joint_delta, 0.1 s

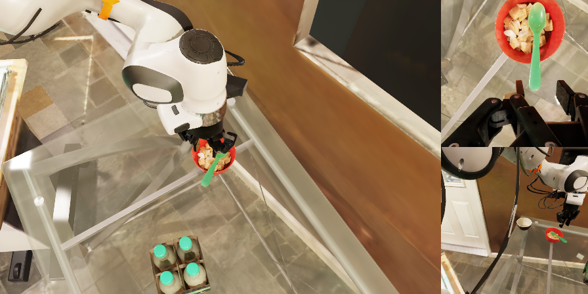R joints -9 37 -6 -83 2 119 100, 698 -164 166, -1 0 -100, 92 -39 -1, 42. Camera 708 -571 971, 3 45 -89, 100 -6 0

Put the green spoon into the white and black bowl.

R486533500499511540485499
